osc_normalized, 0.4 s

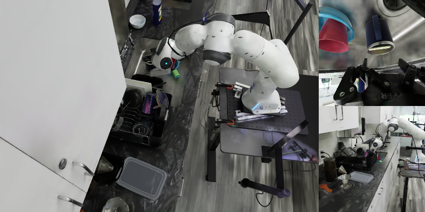R 651 -306 -11, 34 -69 -64, 92 38 9, 88. Camera 472 771 1187, 6 -50 -86, -99 -12 0

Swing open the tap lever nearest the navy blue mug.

[0.048, -0.120, 0.339, 0.374, -0.172, -0.184, -0.99]
